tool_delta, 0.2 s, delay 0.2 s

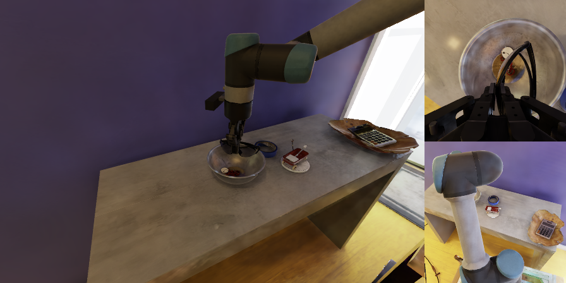R 67 314 461, 0 100 0, 39 0 92, 6. Camera 452, -1 54 84, 100 2 0

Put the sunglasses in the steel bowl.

R503505503500500500495
